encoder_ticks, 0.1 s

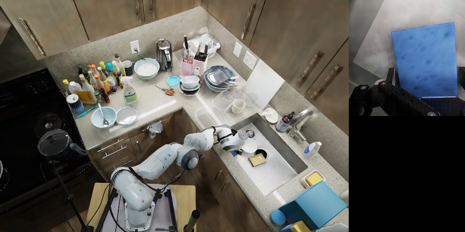R joints -45 85 -29 -46 45 126 134, 422 -655 3, 13 1 -99, -47 -88 -7, 88. Camera -315 -212 1604, 55 0 -83, 1 -100 1
1537,3016,1723,1526,2562,3481,3574,88

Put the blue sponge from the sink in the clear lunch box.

1531,3028,1727,1538,2565,3490,3571,88
